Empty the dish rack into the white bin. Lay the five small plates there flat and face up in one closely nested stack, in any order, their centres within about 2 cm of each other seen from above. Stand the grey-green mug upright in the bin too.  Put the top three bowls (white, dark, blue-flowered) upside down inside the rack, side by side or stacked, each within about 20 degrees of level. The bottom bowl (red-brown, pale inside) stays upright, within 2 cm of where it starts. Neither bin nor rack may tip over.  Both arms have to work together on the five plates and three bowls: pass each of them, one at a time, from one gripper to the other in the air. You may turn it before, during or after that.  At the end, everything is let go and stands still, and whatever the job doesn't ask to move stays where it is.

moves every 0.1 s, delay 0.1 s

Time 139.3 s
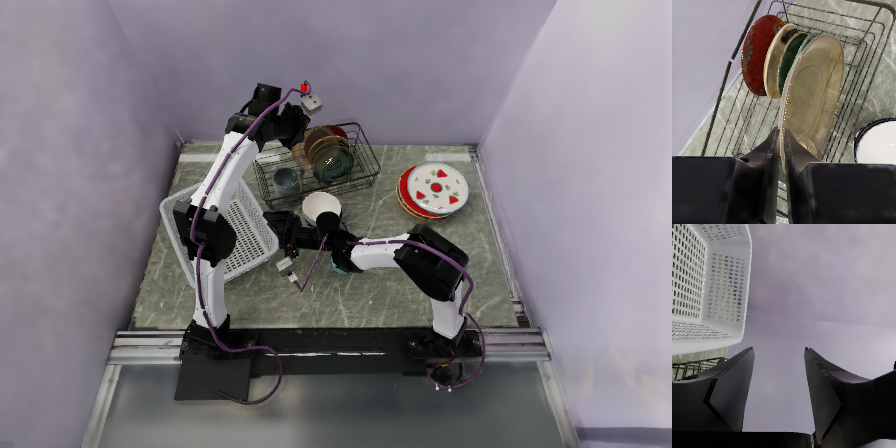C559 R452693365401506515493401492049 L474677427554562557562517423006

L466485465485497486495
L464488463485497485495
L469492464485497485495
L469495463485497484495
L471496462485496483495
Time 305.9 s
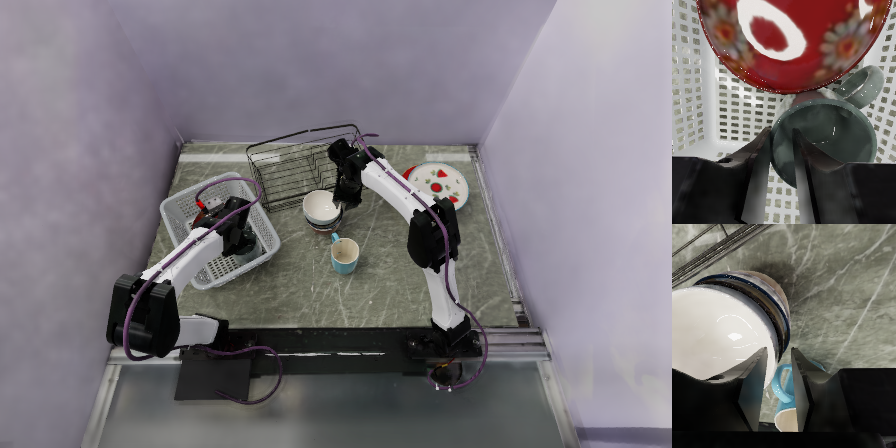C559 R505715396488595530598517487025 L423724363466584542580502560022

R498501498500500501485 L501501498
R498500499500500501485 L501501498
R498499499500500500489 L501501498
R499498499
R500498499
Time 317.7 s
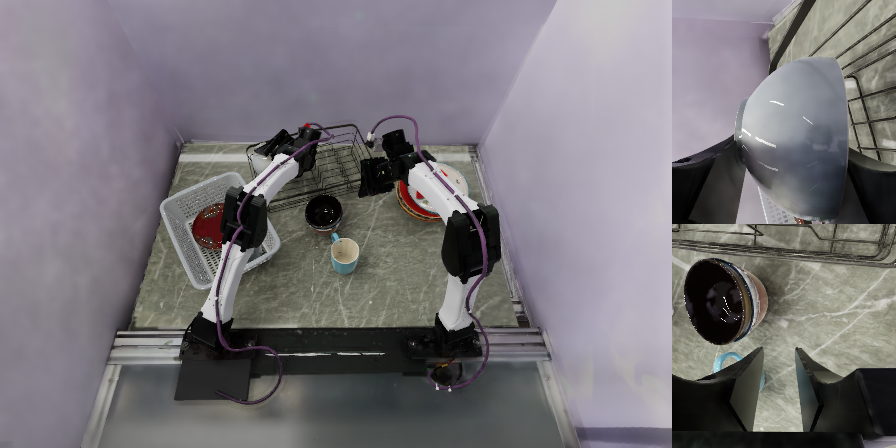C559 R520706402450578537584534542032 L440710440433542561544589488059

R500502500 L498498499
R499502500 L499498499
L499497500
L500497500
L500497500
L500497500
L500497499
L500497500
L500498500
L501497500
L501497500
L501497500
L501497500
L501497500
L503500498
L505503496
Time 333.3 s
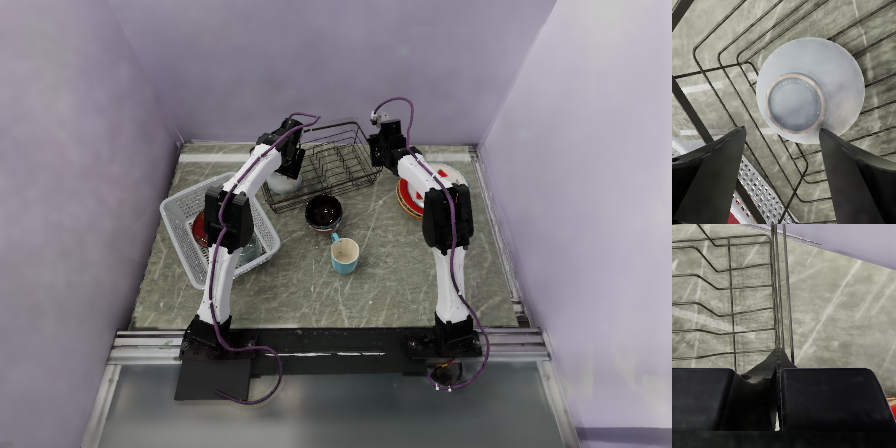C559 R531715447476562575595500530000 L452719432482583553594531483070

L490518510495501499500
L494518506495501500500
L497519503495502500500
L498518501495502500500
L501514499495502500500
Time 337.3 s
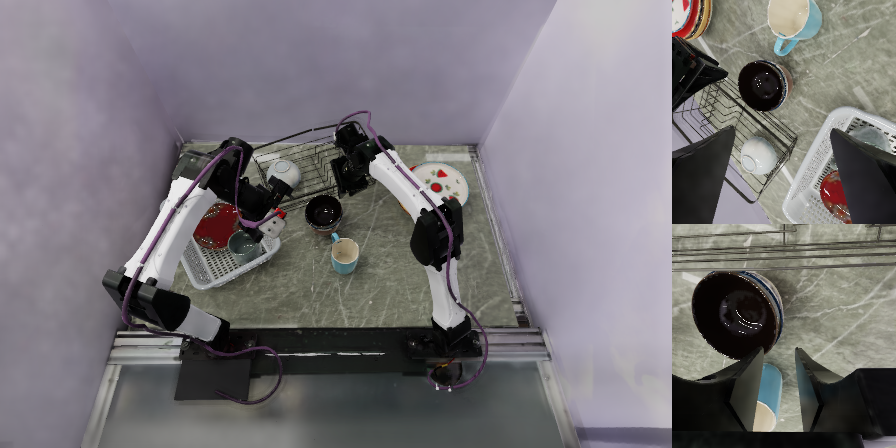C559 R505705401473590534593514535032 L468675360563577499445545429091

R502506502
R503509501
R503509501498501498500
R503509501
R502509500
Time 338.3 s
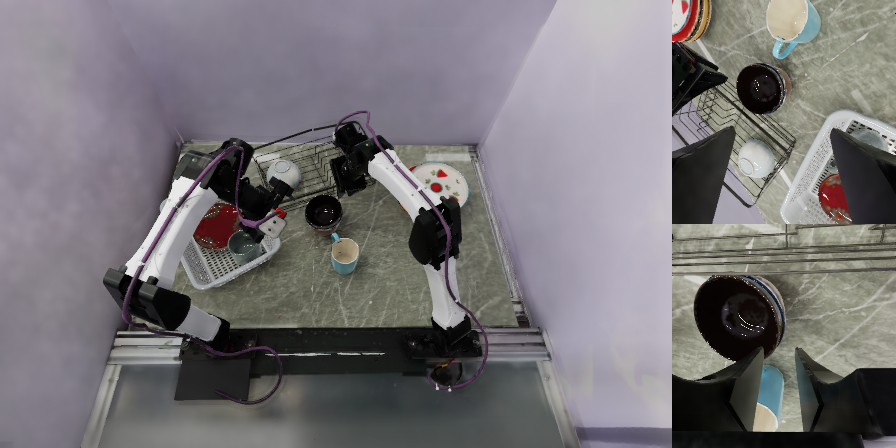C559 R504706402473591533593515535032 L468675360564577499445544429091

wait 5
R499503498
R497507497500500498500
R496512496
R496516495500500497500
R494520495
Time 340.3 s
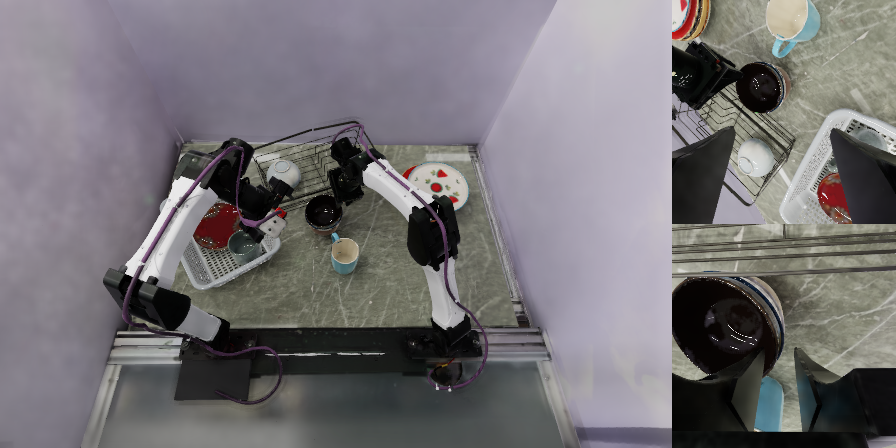C559 R503717400476592532593513534025 L468675360563577499446544429091

R497507500
R497507500
R497507500
R497506500501499499485
R498504500501499499485
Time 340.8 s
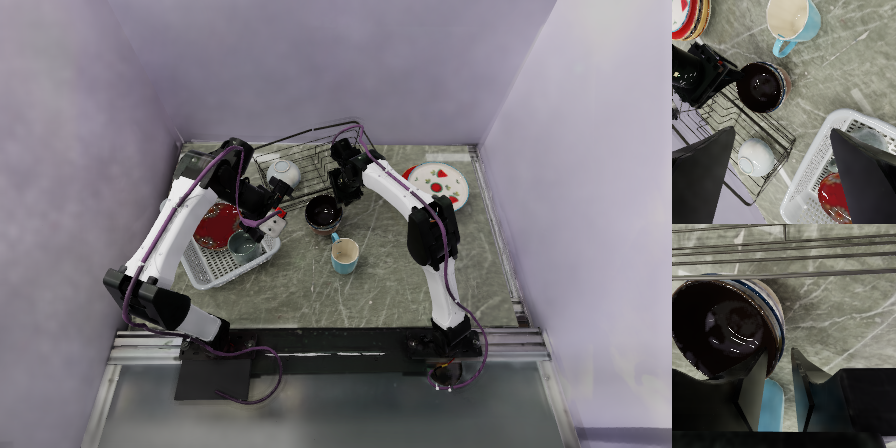C559 R503718400476591532593513534020 L468675360563577499446544429091

R499504500500500499489
R500502500
hold
hold
R500500501
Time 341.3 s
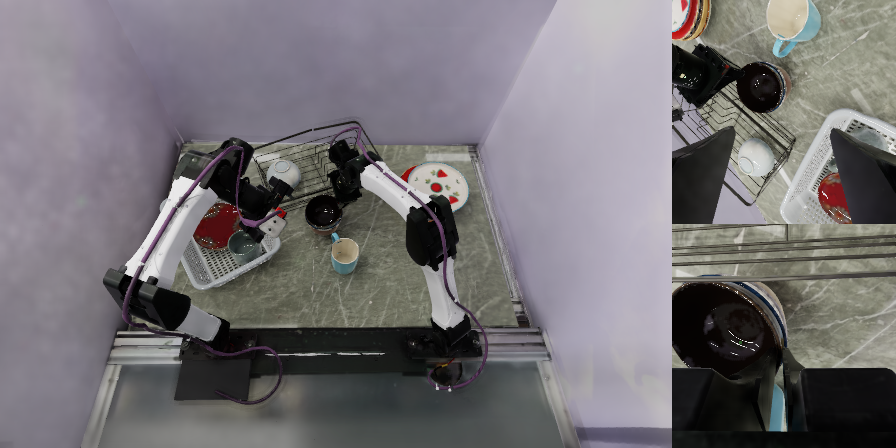C559 R502719400476592532593512534009 L468675360563577499446544429091

R500502501
R500502500
hold
R500501500500500500492
R500501500500500500492
R501502500500500500495
R501502500500500500495
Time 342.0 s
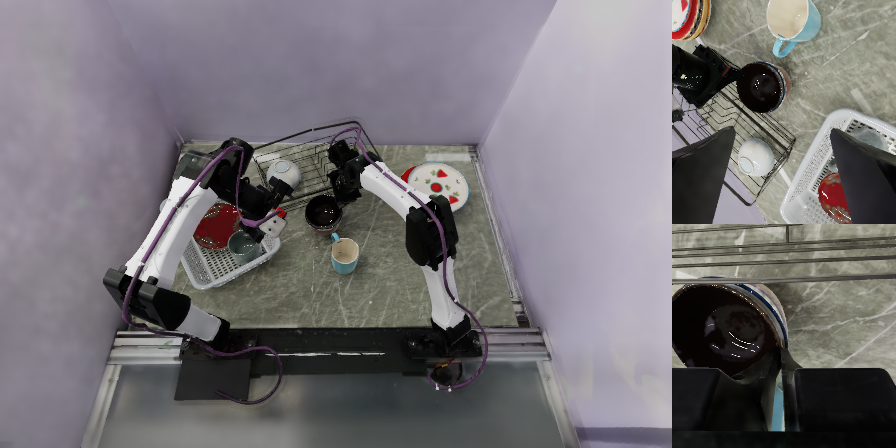C559 R502720400476591533593512534006 L468675360563577499446544429091

R501502500500500500495
R503499496
R504496493
R505492491
R505488488
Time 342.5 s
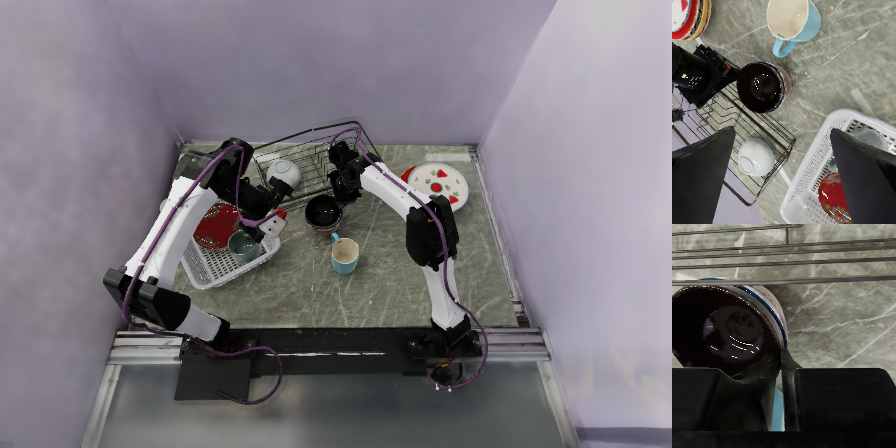C559 R502720401476591534593512534006 L468675360563577499446544429091

R506477486
R507466484
R507466484
R506466486
R503467489
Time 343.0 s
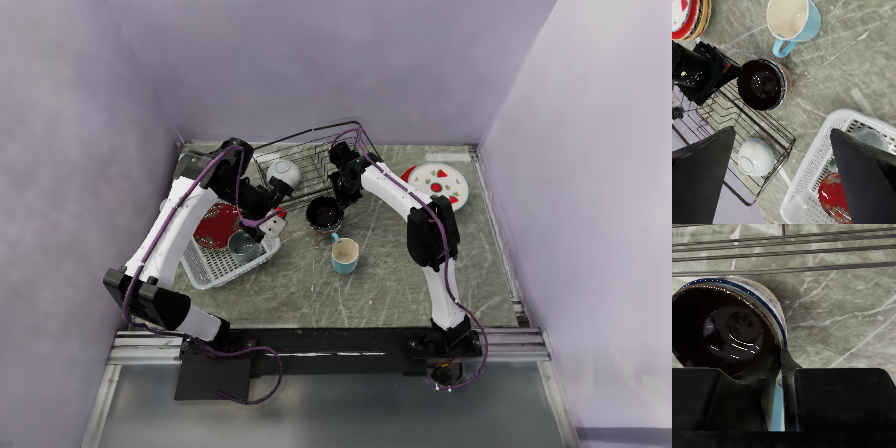C559 R504720398478592531594511533006 L468675360563577499446544429091

R501467492502498502495
R500467494502498502495
R499467494502498503495
R498469496503498503495
R498475497503499503495
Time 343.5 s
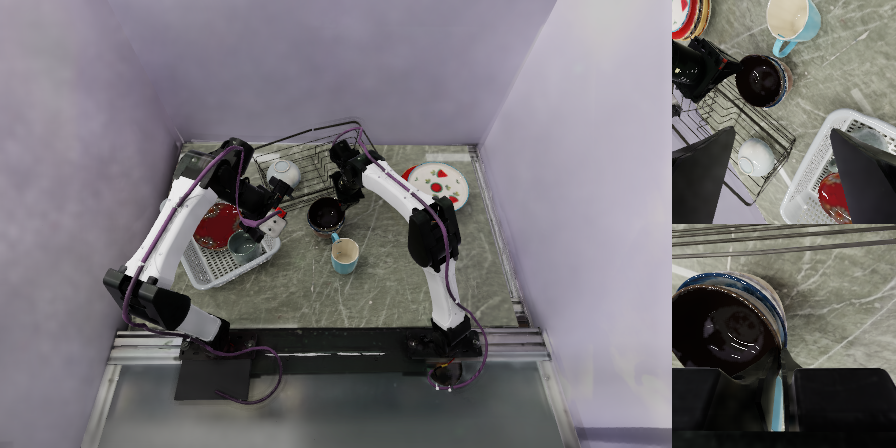C559 R505715396479593530594510533006 L468675360563577499446544429091

R496486501503499503495
R495496504
R496504505
R497505505
R497505505
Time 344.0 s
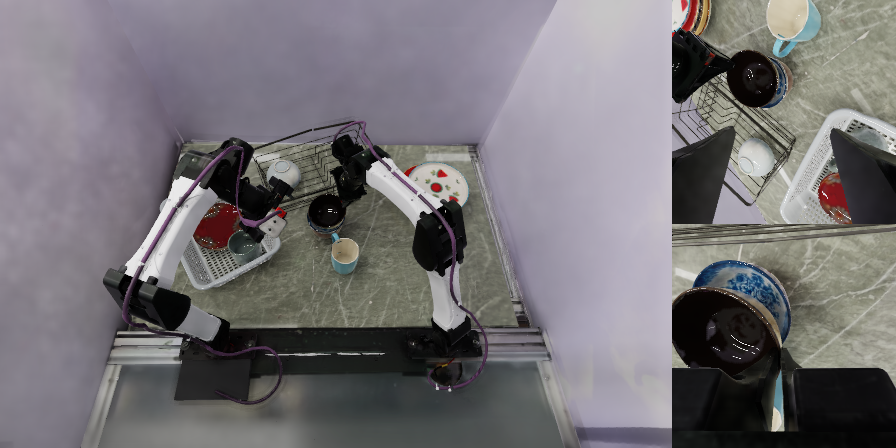C559 R505710395478592532594511533006 L468675360563577499446544429091

R497505504
R497505504
R498506503
R500506501
R500507500
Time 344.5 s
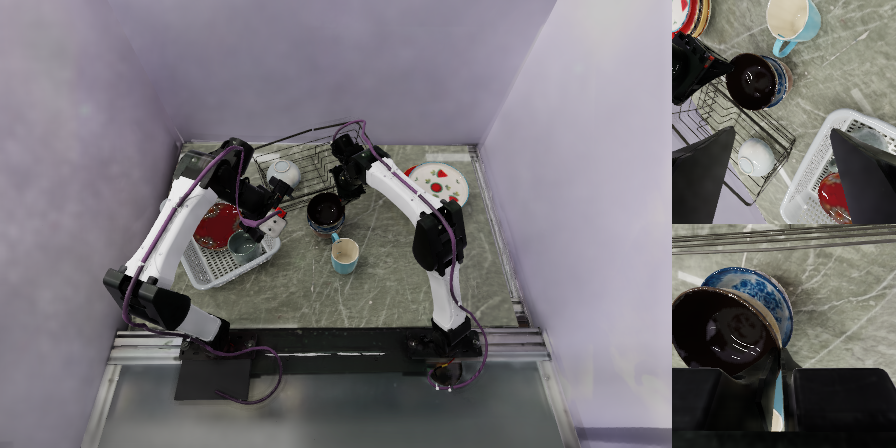C559 R504709397476591534593512534006 L468675360563577499446544429091

R501507499
R502507499
R502507499
R502506499
R502504499
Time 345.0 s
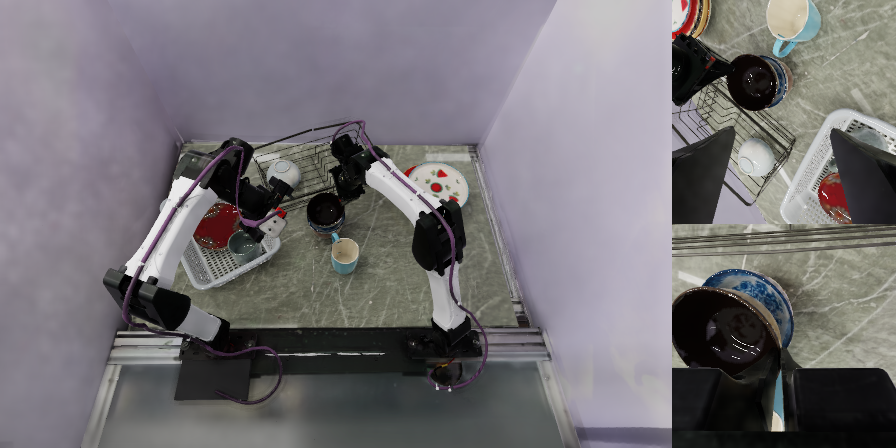C559 R503710397476591534593512534005 L468675360563577499446544429091

R502503499
R502502499
R501501499
R502480495
R503459492
R502452489493501504496
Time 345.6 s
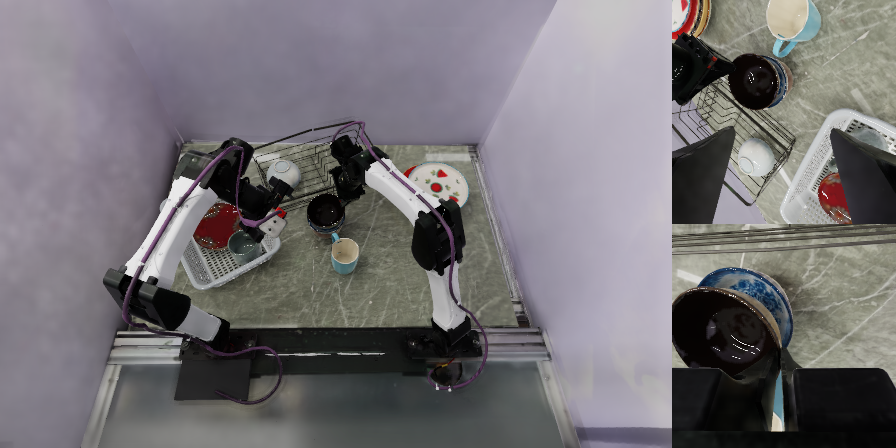C559 R504709396477592532593512534005 L468675360563577499446544429091

R500453487488503509496
R500472481480504512496
R502492474473506513496
R502501471470507513496
R498499469471507515496
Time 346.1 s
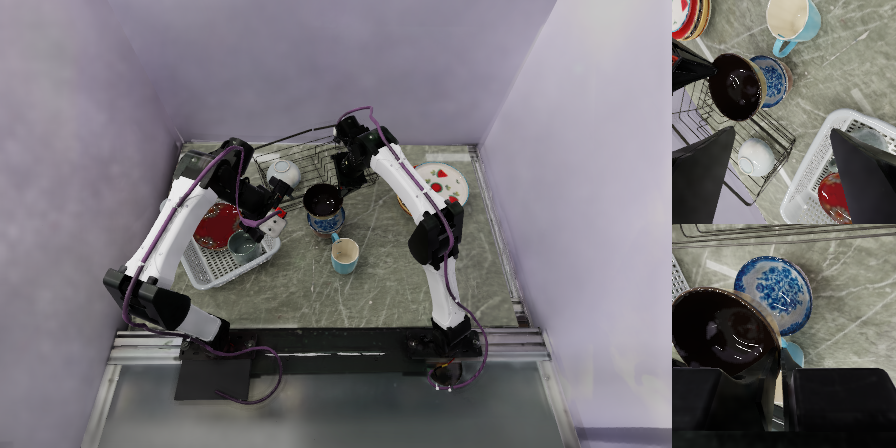C559 R503699394465592519592529528005 L468675360563577499446544429091

R493491469472507516496
R490487469473508518496
R490488469471508517496
R490490469470509517496
R491491466469509516496
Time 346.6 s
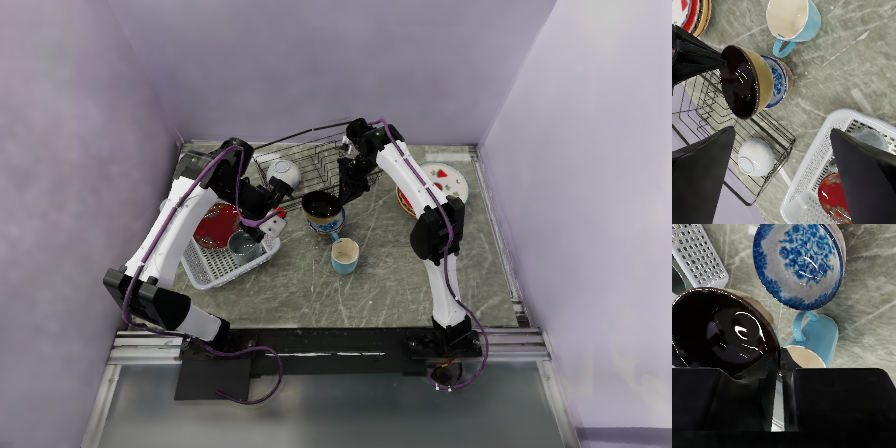C559 R501698387450587499586550512005 L468675360563577499446544429091

R491492465467509516496
R489487464468509516496
R488480466470509518496
R487476465470509518496
R487471466472509518496
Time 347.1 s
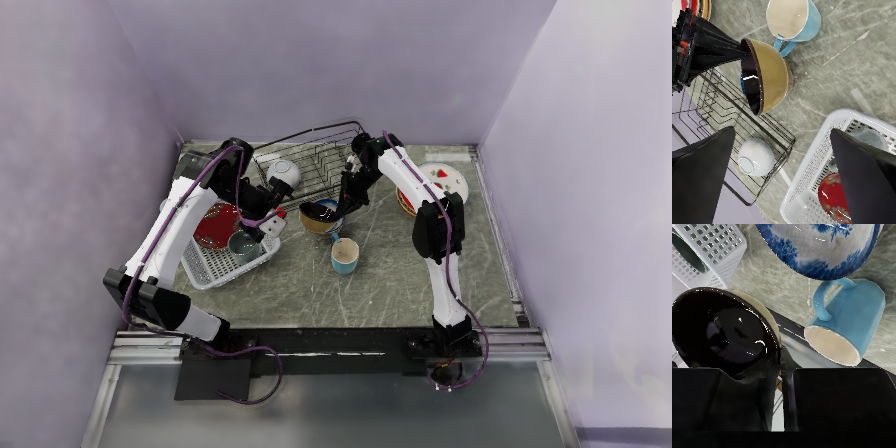C559 R498704376439575475579559484005 L468675360563577499446544429091

R489464474480508516496
R489460477486507515496
R490460479489506513496
R491464479490505512496
R491468480490504511496
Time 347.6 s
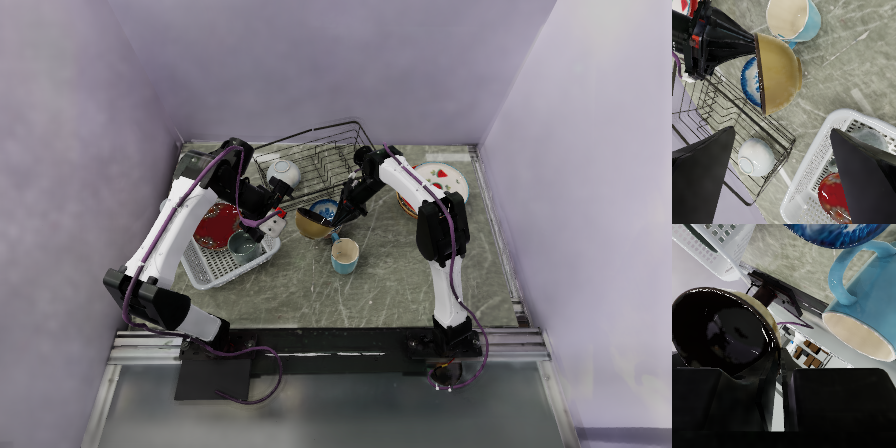C559 R496702371430565469572562468005 L468675360563577499446544429091

R492470482491503510496
R492471482491502509496
R492470481491502509496
R491470479491502509496
R492470480492501509496
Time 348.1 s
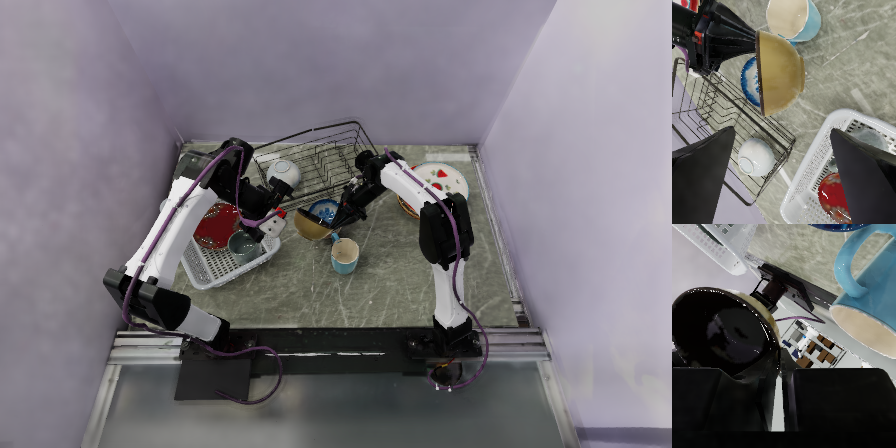C559 R495703368427560467569562461005 L468675360563577499446544429091

R493469484494500508496
R494470487495500508496
R496471488496500507496
R496471488496500507496
R496472488496500507496
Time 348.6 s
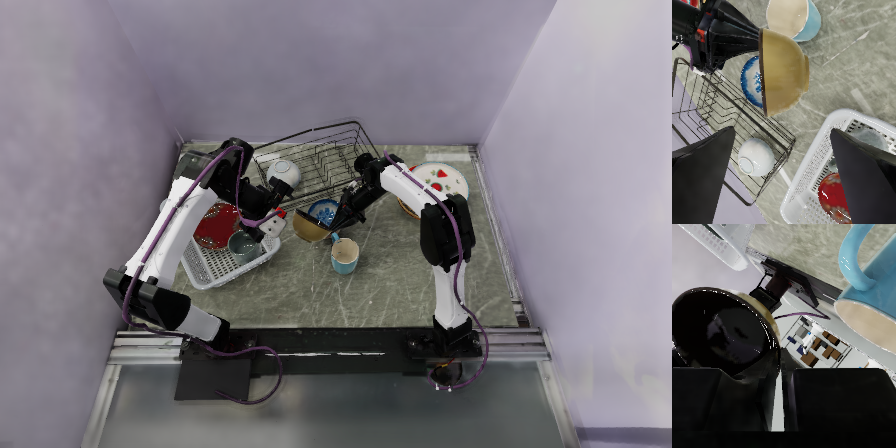C559 R494702367426559467567562460005 L468675360563577499446544429091

R497474489496500506496
R497481491496500505496
R499492493496500502496
R500500497496500500496
R501504499
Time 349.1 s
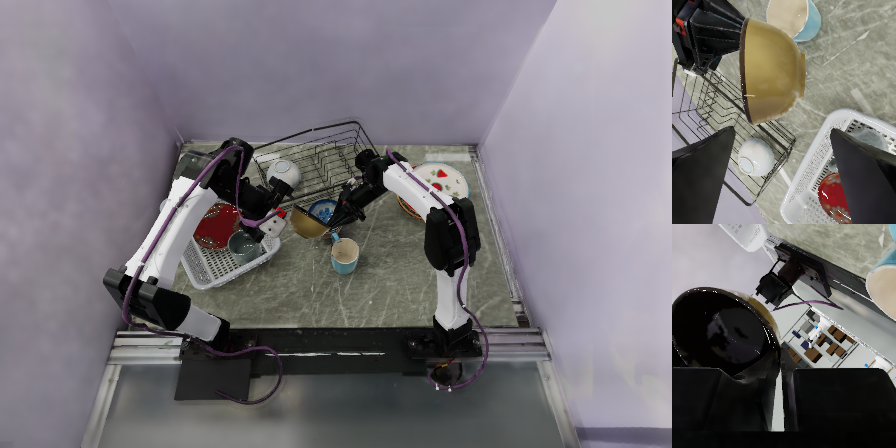C559 R493694364422553466563566459005 L468675360563577499446544429091

R501504500
R501504501
R500504502
R500504502
R500504502
R500504502
R500504502
R500503502
R500504502
R500503502
R500503502
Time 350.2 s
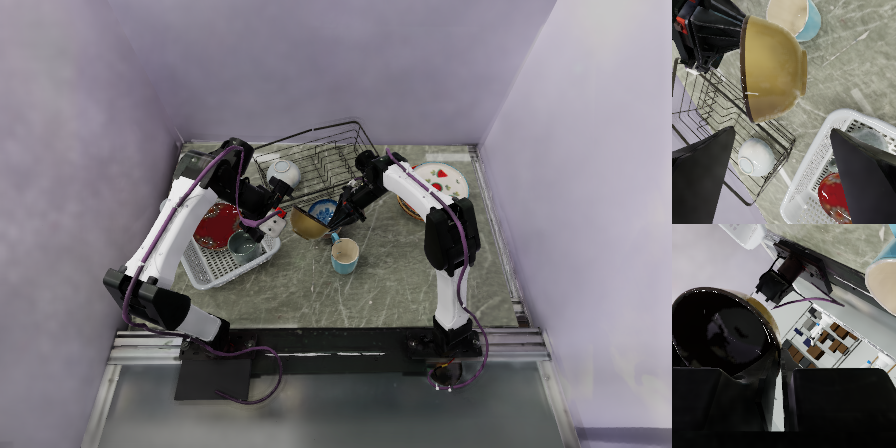C559 R493694364423553465563565458005 L468675360563577499446544429091

R500502501
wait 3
L504502501501501499500
L508504501
L511506501502501498500
L514509500502501498500
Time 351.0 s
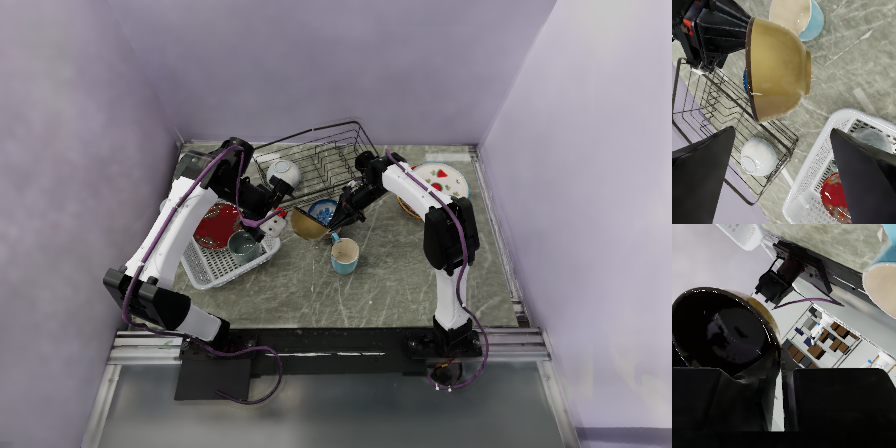C559 R493695364423553465563564457005 L469674361564577501445546430091

L515518501
L517522503
L519527505
L520530507
L520530509502497499500
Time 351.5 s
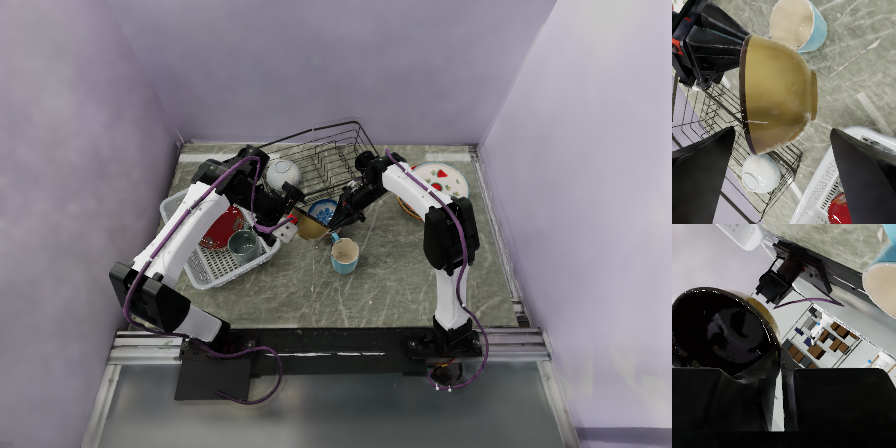C559 R493695364423553465563564457005 L476684361565576498444546431091

L520530511502497499500
L518526511502497500500
L515524511502497500500
L511521508501497501500
L506519506500497501500
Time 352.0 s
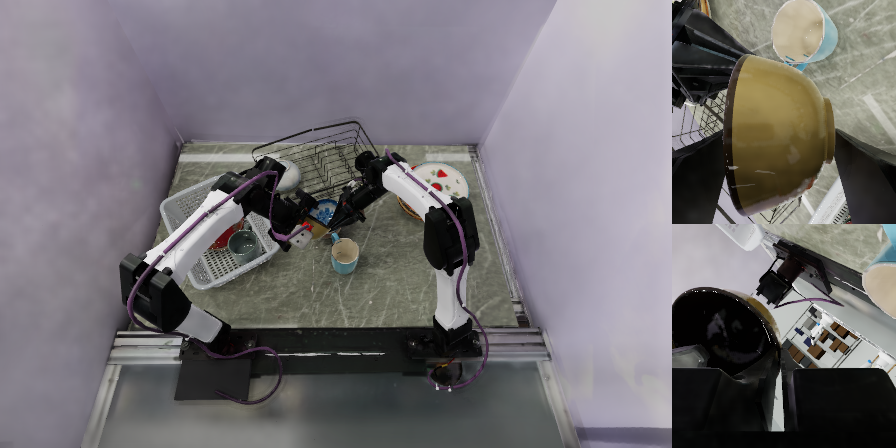C559 R493695364423553465564564457005 L483692364566575500445549432091

L503514503500497501491
L501512501499498501491
L499511500498498502484
L499510499498498502490
L499510499498498502493
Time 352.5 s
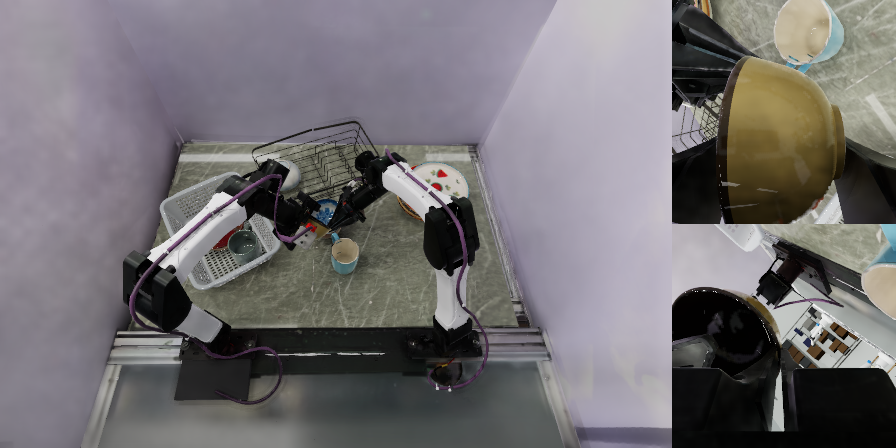C559 R493695364423553465564565458005 L483693364566576501445548432075

L501508500
L501507500
L500505500
L498504499499499501460
L498503499499500501460
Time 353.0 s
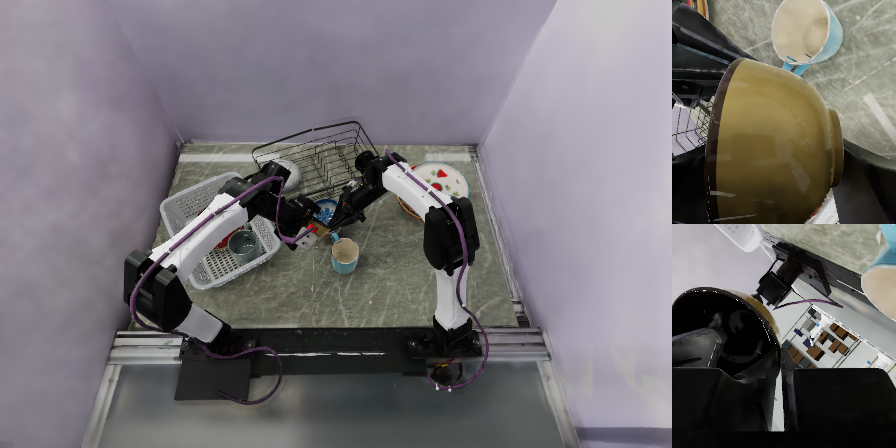C559 R493695364423554465564564458006 L483695364565576501446547430063

L500500501501500500460
R498498498 L503496503502501498460
R498498498 L503496503502501498460
R499498498 L502496503502501498460
R499498498499499501514 L502496503
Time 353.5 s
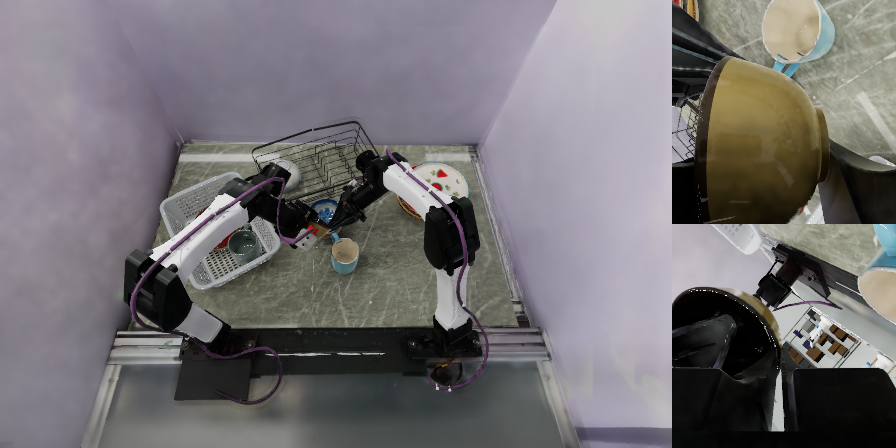C559 R494695365423554466564564458005 L483696363564577500445546430054

R498498498499499501513 L502496503
R499498498499499501511 L503496502
L501497499
R503503502 L500498497
R503503503 L499498497
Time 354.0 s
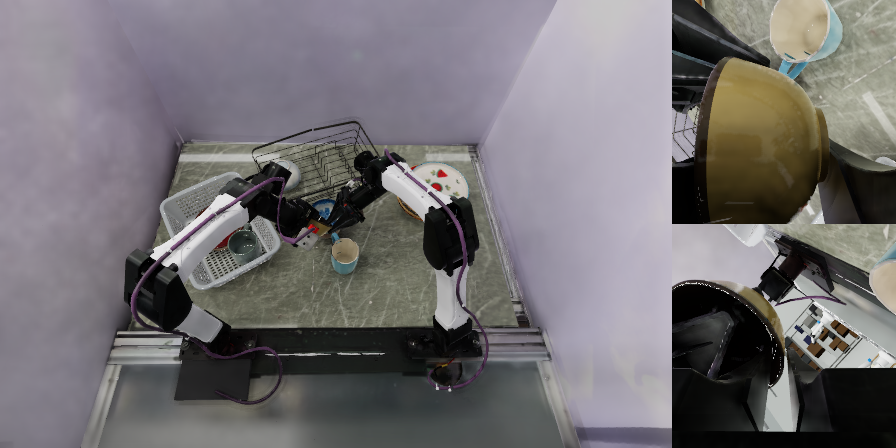C559 R492694363422551464563565458017 L484696365565576502446548431054

R507502507 L499498497
R511500511 L500499496
R519498517 L500499496
R527498524 L499499496
R534505532505500496515 L498500495
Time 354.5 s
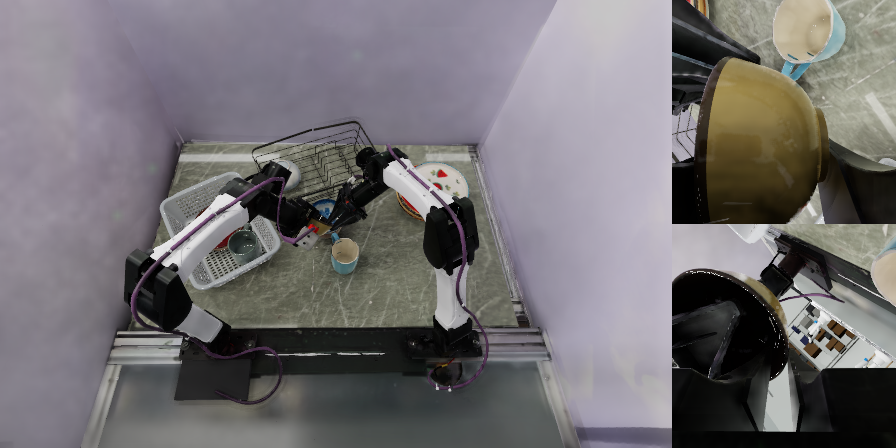C559 R495691366423552464563566460017 L484695366566575503446549432054

R539512535510499494515 L497501495
R534524528515496491511 L499501507493490500490
R528535520517494488500 L501499521489480498490
R522542516518493486500 L503498533484471496490
R520545518520493485500 L504496543482465495490
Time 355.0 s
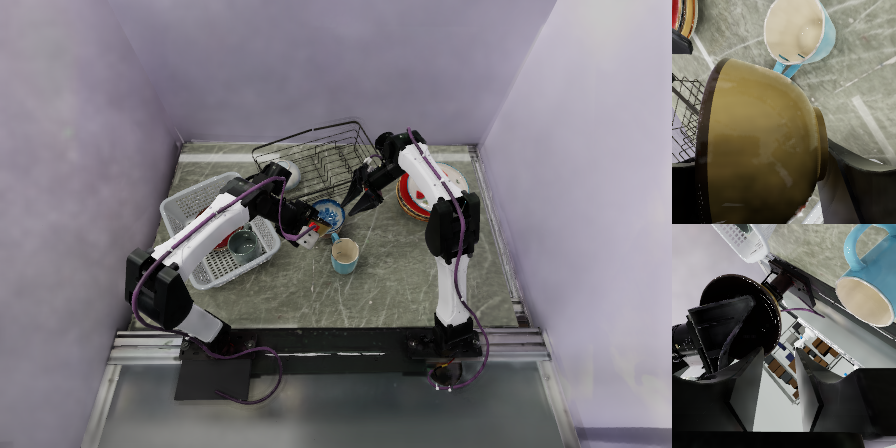C559 R506692377425561474567570473032 L484697365564577500452540422053

R518547521522494485500 L503493548482461493490
R518548523523494484500 L502491549483460492490
R518547523523495484500 L502489549483460492490
R519541525526495484500 L501488551483460492490
R519537526527495484500 L501489552482460491490
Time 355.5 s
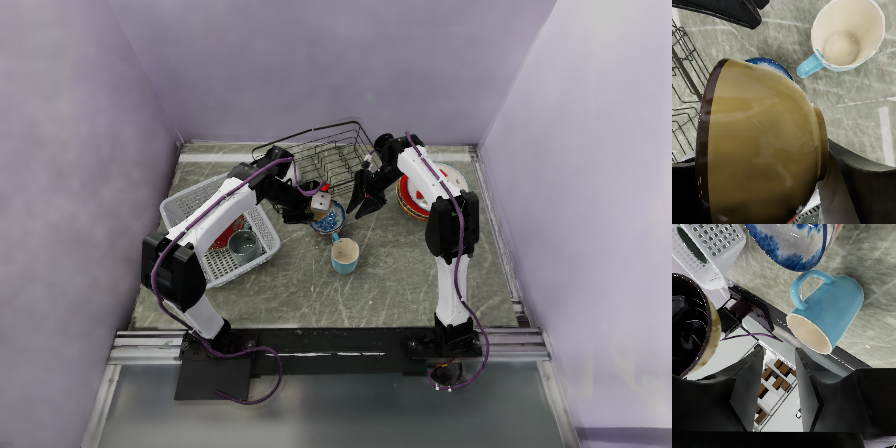C559 R511705382437576483578563492032 L485696377567574508491519402053

R519532527528495484500 L500490551482460490490
R519527530529494484500 L500490550482460489490
R520526531528494483500 L501490550483460489490
R515520525522496487500 L502489550483460488490
R511514518515498490500 L502489551483460487490
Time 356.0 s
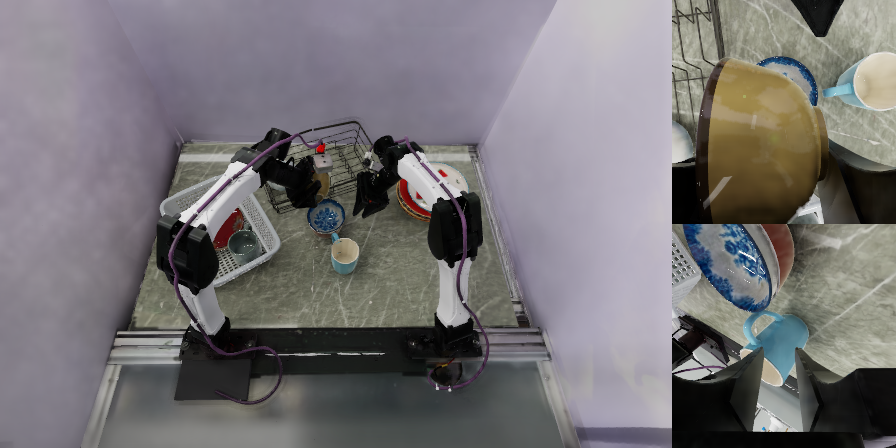C559 R517714389450587501586550512032 L486695390569570517532491406053

R507508512510499494500 L502490551484460485490
R505504509508500495500 L501491552484460484490
R504504506506500496500 L502491551485461483490
R504503505506500496500 L503490552485461482490
R503502504505500497500 L503491553486462481490
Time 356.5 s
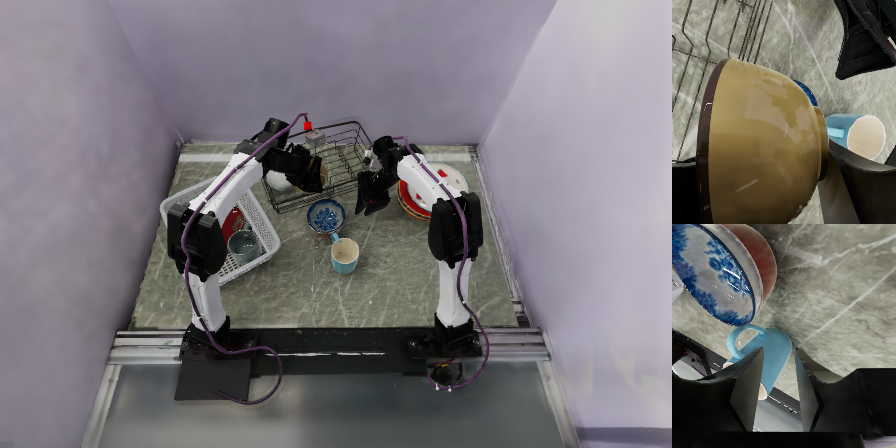C559 R518716391454588506588545516032 L488695401570567527563462432053

R502501503503500498500 L503491553486462481490
R501501502 L503494554487462480490
L503495554487462479490
L503499553488462477490
R500501499 L502504552488463476490
